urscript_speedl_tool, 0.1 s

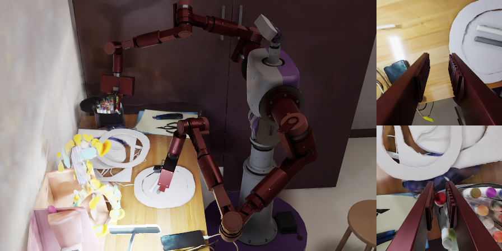R -352 1110 1777, -7 94 -33, -98 -1 19, 12. L -96 1112 1213, -26 97 5, 19 0 98, 21. Camera 1272, 0 56 83, 100 0 0

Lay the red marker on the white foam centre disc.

speedl(in_tool([0.045, -0.005, -0.043, 0.00, 0.00, 0.00]), a=5) # right
rq_move(255) # right
speedl(in_tool([0.000, 0.000, 0.000, 0.00, 0.00, 0.00]), a=5) # left
rq_move(198) # left
